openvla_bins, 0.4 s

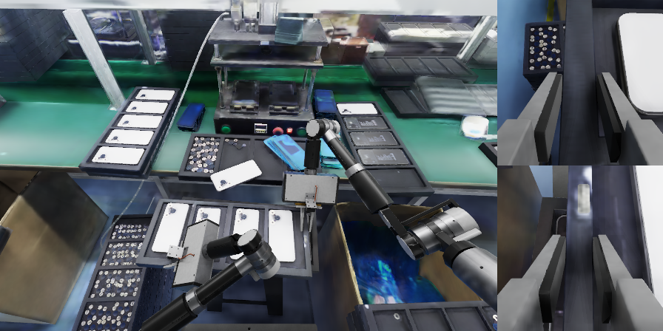R 171 183 708, -4 99 16, -100 -5 5, 15. L -215 263 646, -74 38 56, 8 -77 63, 19. Base. Head 0 50. Camera 653, 0 -65 -76

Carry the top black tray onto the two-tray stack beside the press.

128 128 128 128 128 128 0 128 128 128 128 128 128 0 123 136 136 128 128
